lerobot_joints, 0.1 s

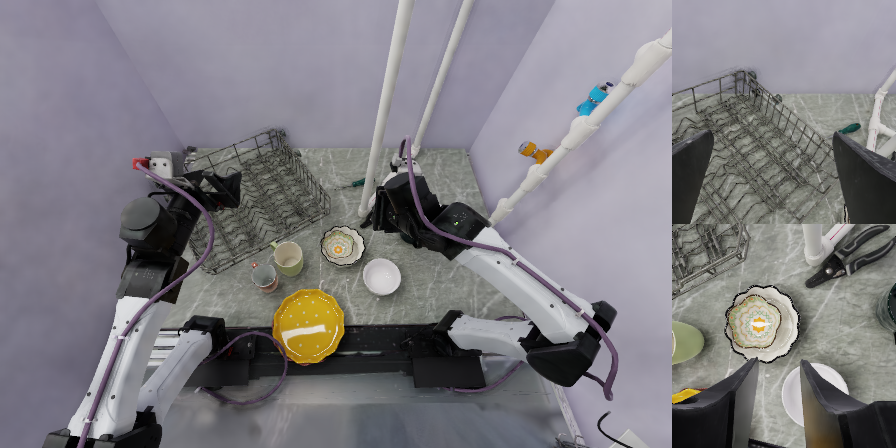R joints 43 68 71 -47 20 30, 256 -121 265, 74 22 -64, 14 -98 -17, 31. L joints -7 40 48 -4 5 -12, 292 247 375, 98 -20 7, -21 -96 19, 89. Camera -123 6 855, 52 -2 -86, -1 -100 2
{"right_j1.pos": 42.9, "right_j2.pos": 67.6, "right_j3.pos": 71.4, "right_j4.pos": -47.0, "right_j5.pos": 20.4, "right_j6.pos": 30.4, "right_grip.pos": 35, "left_j1.pos": -7.0, "left_j2.pos": 39.9, "left_j3.pos": 47.9, "left_j4.pos": -3.9, "left_j5.pos": 4.7, "left_j6.pos": -11.8, "left_grip.pos": 100}

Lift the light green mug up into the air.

{"right_j1.pos": 52.4, "right_j2.pos": 81.2, "right_j3.pos": 81.0, "right_j4.pos": -54.3, "right_j5.pos": 25.3, "right_j6.pos": 41.6, "right_grip.pos": 34, "left_j1.pos": -7.0, "left_j2.pos": 39.9, "left_j3.pos": 47.9, "left_j4.pos": -3.9, "left_j5.pos": 4.7, "left_j6.pos": -11.8, "left_grip.pos": 100}
